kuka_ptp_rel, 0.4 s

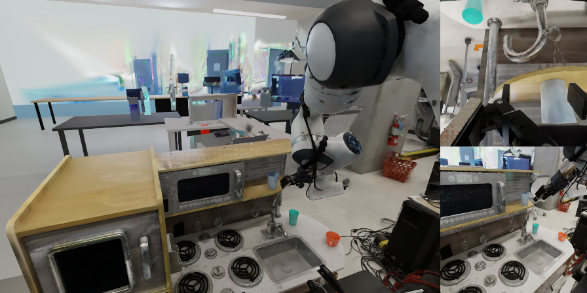R joints 12 30 -28 -117 110 159 -114, 653 -188 288, 66 4 -75, -5 100 0, 66. Camera 6 306 720, 90 -27 -33, -29 -96 0

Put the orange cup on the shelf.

PTP_REL {A1 -3.92, A2 3.81, A3 -0.69, A4 0.90, A5 0.50, A6 -3.88, A7 -2.74}
GRIP(80.3)
